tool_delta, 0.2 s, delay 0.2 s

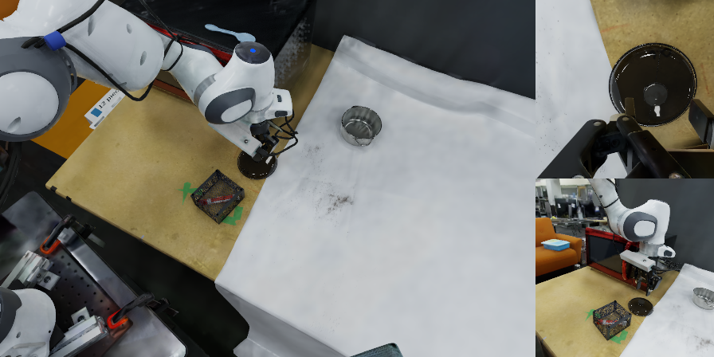R -30 842 523, -1 100 -1, -77 0 64, 54. Camera 943, 0 89 45, 100 0 0

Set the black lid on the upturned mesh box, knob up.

R492502510500499500501
